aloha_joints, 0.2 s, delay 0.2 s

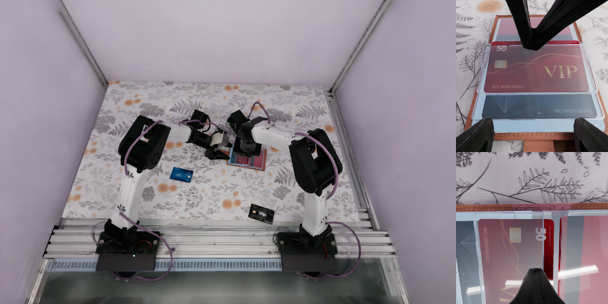R joints 34 115 79 -45 10 43, 350 -108 34, 22 -7 -97, -19 -98 3, 0. L joints -26 135 82 -10 59 59, 365 -33 15, -16 -87 -46, -98 18 0, 58. Camera -110 4 850, 49 -4 -87, 0 -100 4
[-0.460, 2.351, 1.430, -0.173, 1.024, 1.034, 0.62, 0.601, 2.010, 1.374, -0.783, 0.182, 0.752, 0.00]

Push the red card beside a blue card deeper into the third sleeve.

[-0.462, 2.350, 1.433, -0.195, 1.011, 1.032, 0.62, 0.601, 1.987, 1.372, -0.779, 0.176, 0.751, 0.00]
